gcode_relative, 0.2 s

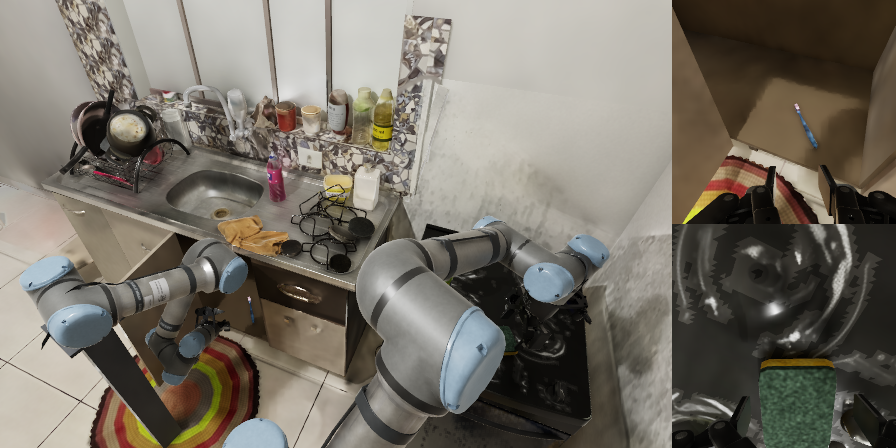R 595 -664 765, -15 19 -97, -79 -61 0, 87. L 368 309 272, 61 43 -67, 57 -82 0, 41. Camera -116 -616 1628, 62 43 -66, 57 -82 0

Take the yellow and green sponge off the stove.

T1 G91 G1 X-0.7 Y1.3 Z-5.0 A0.0 B0.0 C0.0 S87.4
T2 G91 G1 X0.0 Y0.0 Z0.0 A0.0 B0.0 C0.0 S40.0
